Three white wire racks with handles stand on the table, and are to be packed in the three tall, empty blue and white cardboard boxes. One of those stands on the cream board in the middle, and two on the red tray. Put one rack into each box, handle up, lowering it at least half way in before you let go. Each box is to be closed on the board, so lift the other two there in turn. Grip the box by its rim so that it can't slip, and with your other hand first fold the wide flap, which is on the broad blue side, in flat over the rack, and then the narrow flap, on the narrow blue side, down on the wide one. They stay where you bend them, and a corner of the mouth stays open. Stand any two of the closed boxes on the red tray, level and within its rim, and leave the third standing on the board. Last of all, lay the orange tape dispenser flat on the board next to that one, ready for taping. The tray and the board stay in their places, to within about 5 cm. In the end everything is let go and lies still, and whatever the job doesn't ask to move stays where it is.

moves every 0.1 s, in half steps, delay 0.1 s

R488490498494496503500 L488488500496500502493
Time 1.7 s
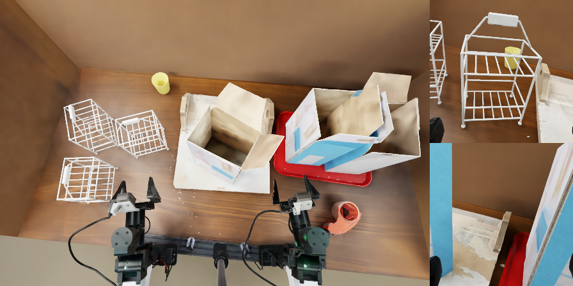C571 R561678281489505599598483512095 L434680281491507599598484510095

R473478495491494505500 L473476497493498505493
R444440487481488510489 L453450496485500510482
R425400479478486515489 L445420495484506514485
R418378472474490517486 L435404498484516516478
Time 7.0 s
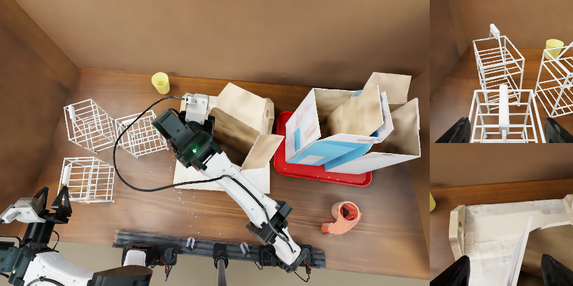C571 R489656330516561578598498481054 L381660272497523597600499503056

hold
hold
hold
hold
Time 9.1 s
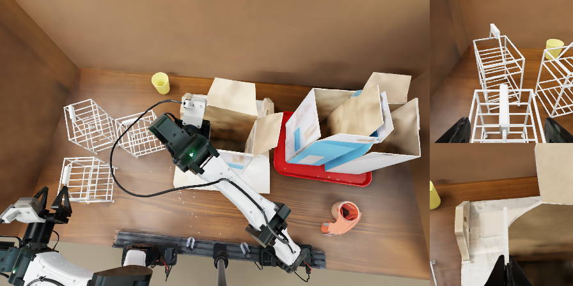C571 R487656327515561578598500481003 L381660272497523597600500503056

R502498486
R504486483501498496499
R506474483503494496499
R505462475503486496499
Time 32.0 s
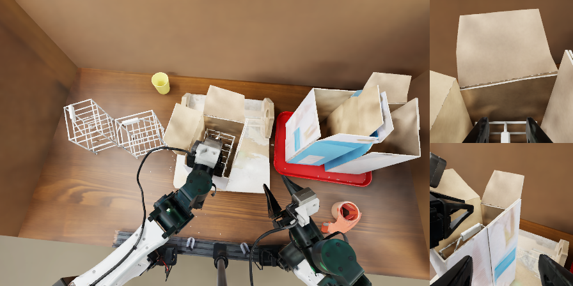C571 R535632272459518589591500541050 L500647306529525592595501469029

L483428460502506498500
R493502507492508499500 L458422441500520498492
R486504516484514498500 L443428429496534500492
R474506532469532498500 L431446418491548505488
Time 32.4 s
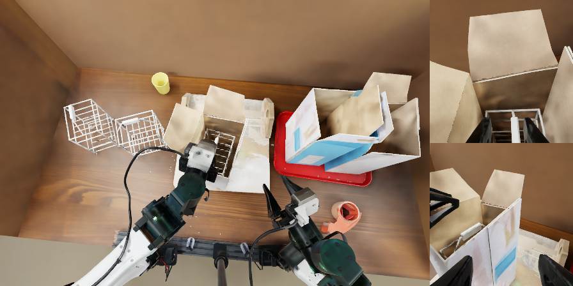C571 R534633272459520589591501541050 L493642300530531590594504467024

R469498542462550499500 L435456411489556507491
R463494545462568501500 L445472416489558507490
R463490545468580504500 L454484425491560507494
R461486539483584508500 L460502451493558507491
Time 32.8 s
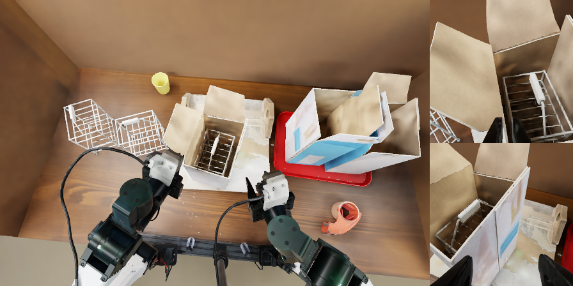C571 R525639277478549585597499526050 L475639289541543580588503453008

R454482536493586511500 L464512470495558507494
R456484532502578514500 L470520506499562504500
R452488534510572519500 L472520536504564500500
R470506538513552521500 L488526568505566495500
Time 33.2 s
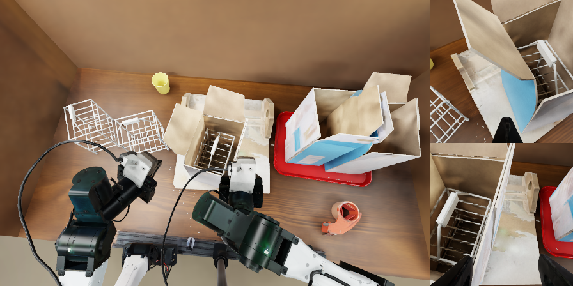C571 R517643282515562577599489489050 L461643288551552568580501439000

R483522542513534521500 L502516582513568492500
R501530540510520515500 L527498587519566490500
R515546540502512502500 L543482585523560487500
R518542528 L557478567521552487500
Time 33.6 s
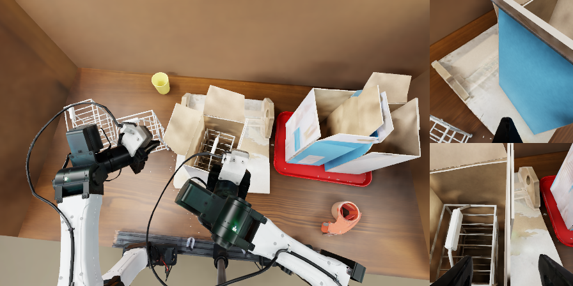C571 R513649288522561576596500472050 L458650305568554550561496421000

R516528518498500496500 L565478550515546488500
R511510507 L564478526513536490500
R510496501 L554480515511528493500
R508490497 L538484501509520493500
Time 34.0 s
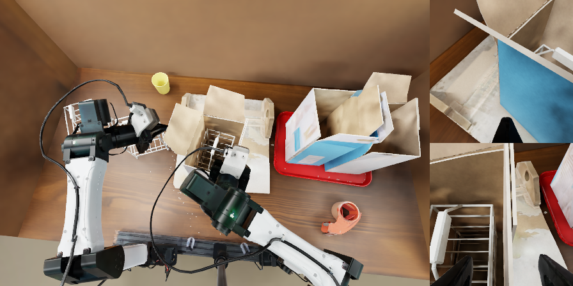C571 R514655292524563574595500470050 L464649315578550539546498411000

R506490499 L530488496505514493500
R506492499 L523492493503512494500
R508492499 L523492493503510494500
R506492499 L523494493503510494500
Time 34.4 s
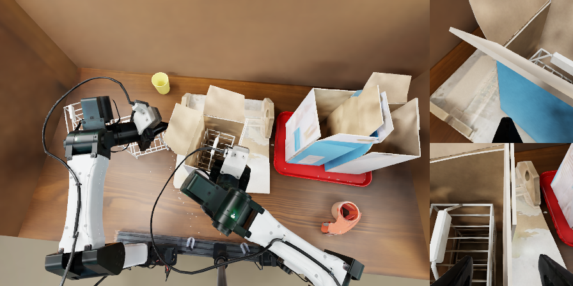C571 R514654292523563574596499471050 L466648316579549538544499410000

R504494500 L523494493501510494500
R502496502 L517494494501508496500
R502496502 L510498499502506498500
R502496502 L504498500
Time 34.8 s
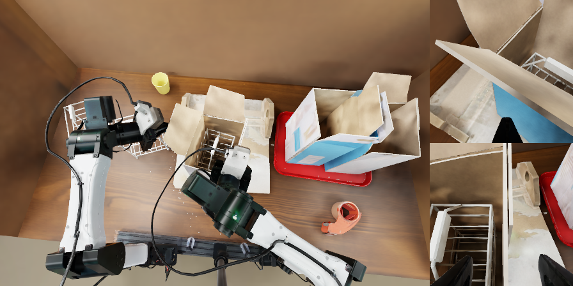C571 R514654291523563574596499471050 L468648315581547535540499408000

R502498502
hold
hold
hold
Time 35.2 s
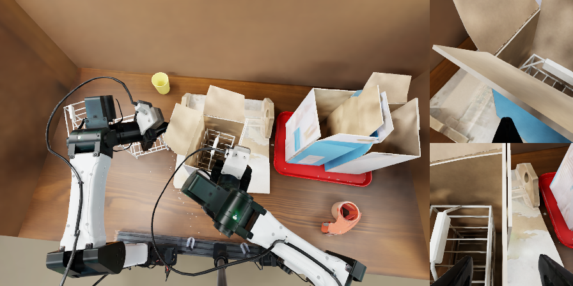C571 R515654291523562575596499471050 L468647315582546534539500408000

hold
hold
R500508502496500500487
R499516506492500501487
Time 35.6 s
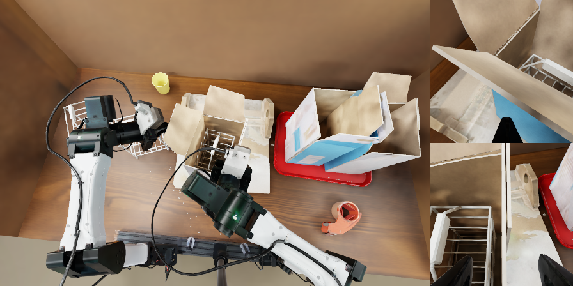C571 R515653292524562575596499471044 L468647315582546534539499408000

R499520506490500503486
R493524505488500503493
R488522501488498503467
R488520500490498501469
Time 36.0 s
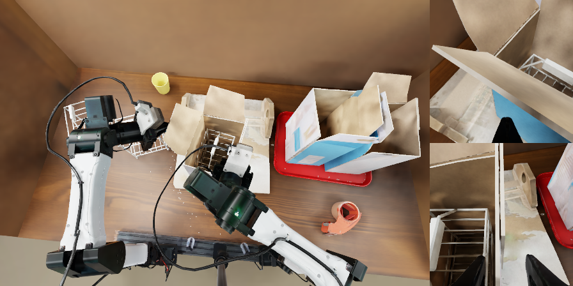C571 R516654293524563574595499469021 L468647315582546534539499408000

R488520500492498501490
R490518499492498499500
R490518499492498499500
R490518499492498499500
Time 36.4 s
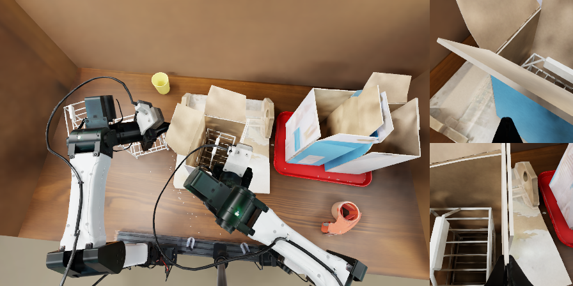C571 R516654293524563574595500469002 L468647315582546534539499408000

R490518499492498499499 L510492501498498502500
R492518499492498499499 L522484499499496504500
R494518499492498501499 L540470499495494509500
R494518499492500501499 L550460500494490513500
R496518499492500501499 L560462495489484522500
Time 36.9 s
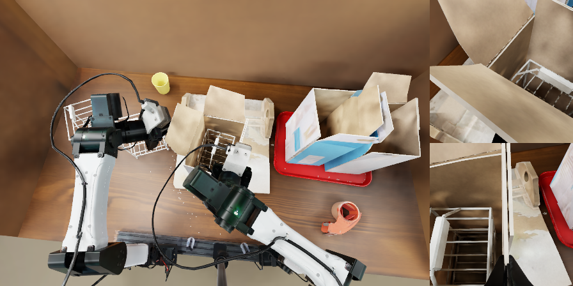C571 R515654293523564574595500470002 L476642315581548533537501407000

R494516499494500501499 L561480490481476529500
R494514499 L559506491480476533500
R494514499 L554526493482478532500
R494516499 L544550497482480532500
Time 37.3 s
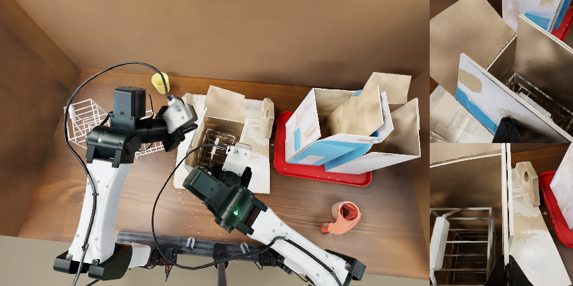C571 R515654293523564574595500470002 L490639310573561531539500408000

R496514499 L538562495484482534500
R496516499 L528570497486484532500
R494514499 L522572497489484528500
R496514499 L510580501491486523500
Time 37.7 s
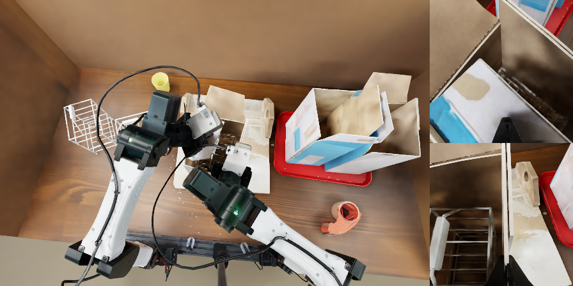C571 R515654293523564573595500470002 L498646307564572528541499409000

R496514499 L504588500490486519500
R496514499 L496572500492488515500
R496516499 L492552499495490511500
R496514499 L490528501499490508500
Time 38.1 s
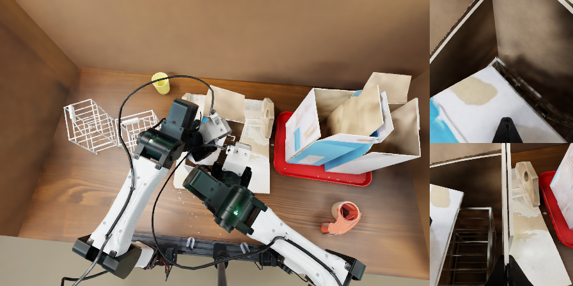C571 R515654293523564573595500470002 L501657307557578526543499410000

R496516499 L488522498499492506500
R494514499 L480508499498494502500
R496514499 L472496501502496498500
R496516499 L459462509507498489500
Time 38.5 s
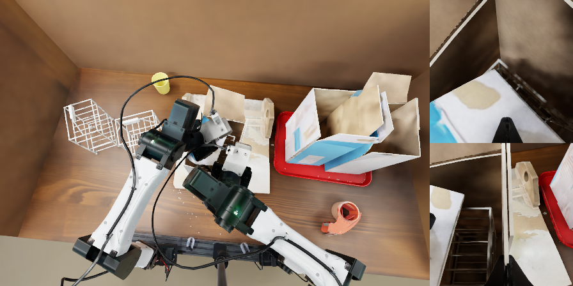C571 R515654293523564573595500470002 L501658308558577527544499410000

R494514499 L445432515511502478500
R496516499 L444414519515504472500
R496514499 L454404518520508469500
R496516499 L457428528520512467500
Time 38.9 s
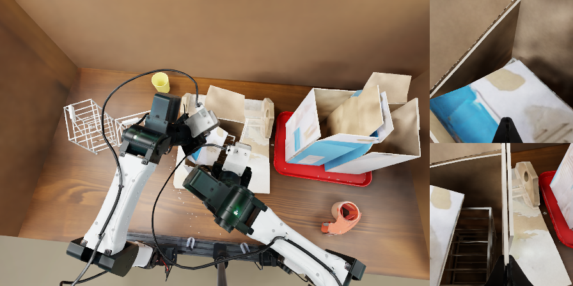C571 R515654293523564573595500470002 L494651311563571530544498410000

R496516499 L451450542520512465500
R496516499 L443468564519512461500
R496516499 L441484578517514460500
R496516499 L451494573513516462500
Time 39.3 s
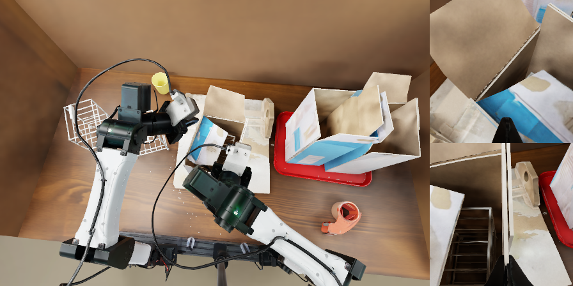C571 R515654293523564573595500470002 L485644320575556534541499409000

R496516499 L463492561514516466500
R496516499 L494490561515514472500
R496516499 L515492569513512476500
R496516499 L528506579507510479500
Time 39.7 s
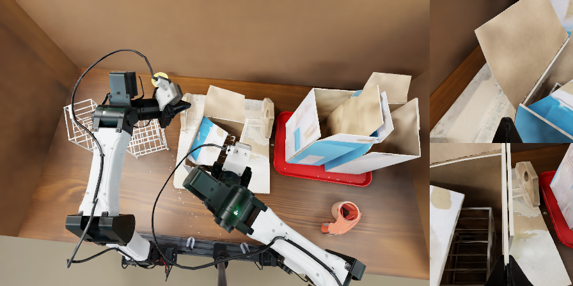C571 R515654293523564573595500470002 L481645335586540533535502406000

R496516499 L535518586502508482500
R496516499 L535520574496506484500
R496516499 L540516560496506486500
R496516499 L544504531497504488500
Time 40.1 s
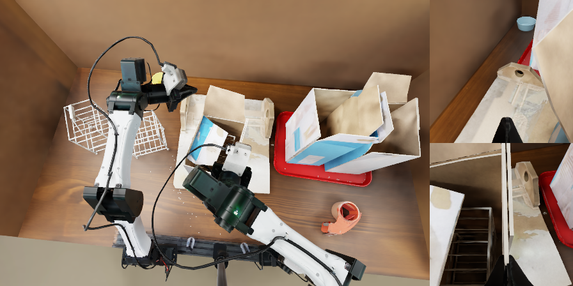C571 R515654293523564573595500470002 L487650349589533530532501405000

R496516499 L551498508497502490500
R496516499 L563498486495502495500
R496516499 L567510473490500497500
R496516499 L549504474492496499500
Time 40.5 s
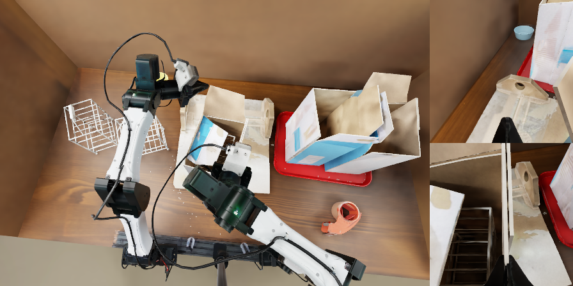C571 R515654293523564573595500470002 L498652350592530527528501404000

R496516499 L530484478496492500500
R496516499 L504468485500490500500
R496516499 L493466491502492500500
R496516499 L489472491502492500500
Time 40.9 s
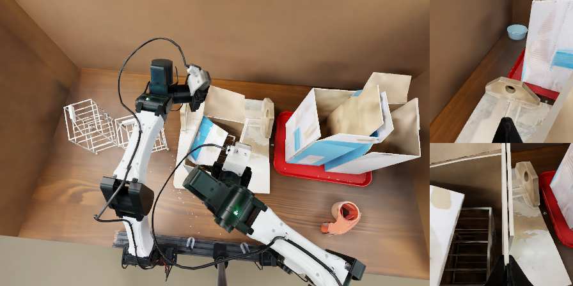C571 R515654293523564573595500470002 L502653348592530526528498404000

R496516499 L491478493502494500500
R496516499 L491478493502494502500
R496516499 L491476491502494502500
R496516499 L491478493
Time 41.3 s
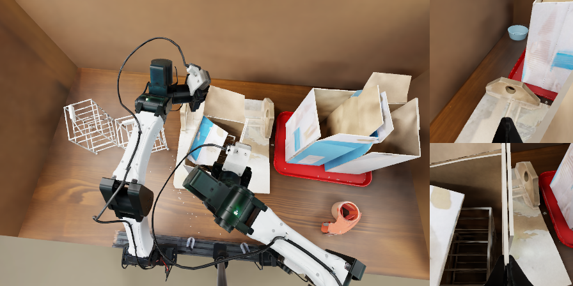C571 R515654293523564573595500470002 L502652348591530527529498404000

R496516499 L493484495
R496516499 L496498499
R496516499 L496508500
R496516499 L498508502
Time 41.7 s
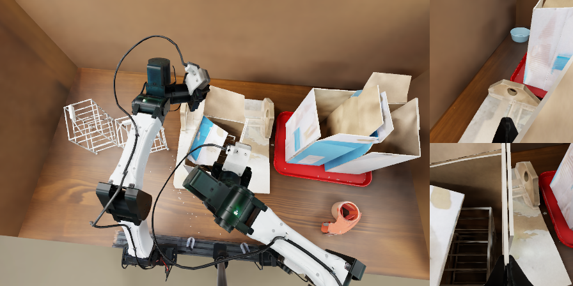C571 R515654293523564573595500470002 L502650347591530529530499405000

R496516499
R496516499
R496516499
R496516499494500501519
R496516499494500501519
R496510500498500500513
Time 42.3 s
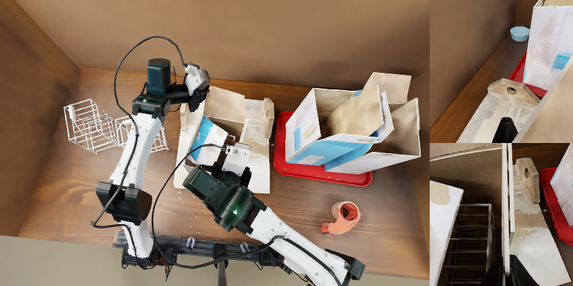C571 R515656293523566572595499470013 L502650347591530529530499405000

hold
hold
hold
hold
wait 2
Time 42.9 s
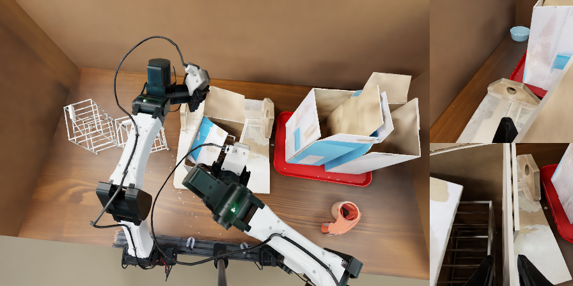C571 R515657293523566571595499470020 L502650347591530529530499405000

hold
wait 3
R504498500
hold
hold
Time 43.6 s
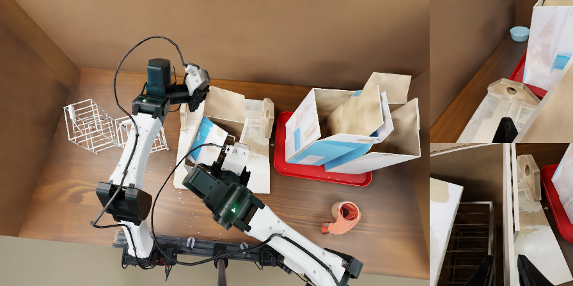C571 R515657293523566571595499470020 L502650347591530529530499405000

hold
hold
hold
R502498500500500498480
R502498500500500498480
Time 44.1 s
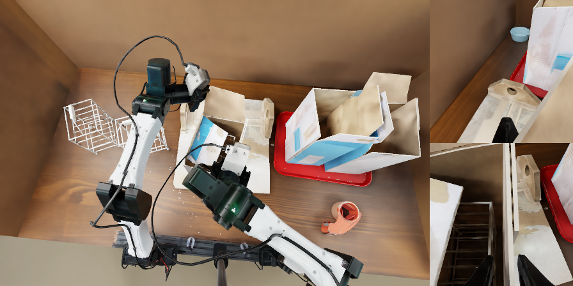C571 R515657293523566571595499470013 L502649347591530529530499405000

R500498500500500500495
R500498500
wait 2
L497494488
L495488474
L490476451498500502500
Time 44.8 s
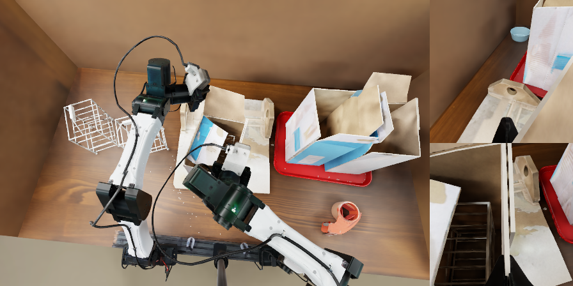C571 R515657293524566571595499469002 L502650347591530529530499405000

L485464427
L481446412505500505500
L480442402507502505500
L484462401506500513500
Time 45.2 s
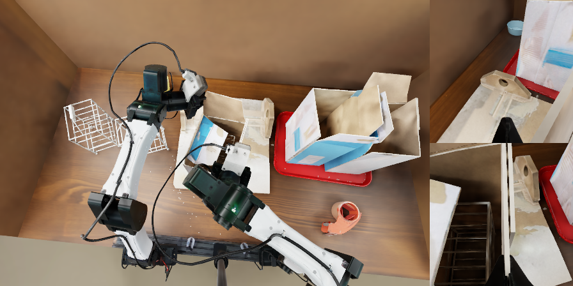C571 R515657293524566571595499469002 L499649339589535529532495406000

L486486403501498524500
L495504410495494539500
L504512417492494551500
L510514434497492555500
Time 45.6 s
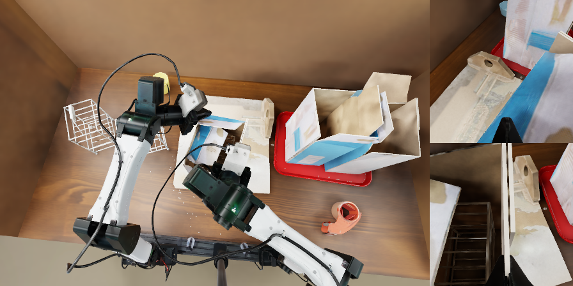C571 R515657293524566571595499469002 L497649324583550526535490407000

L506508451503492554500
L501520462504488548500
L500532466503488542500
L497530472500488532500
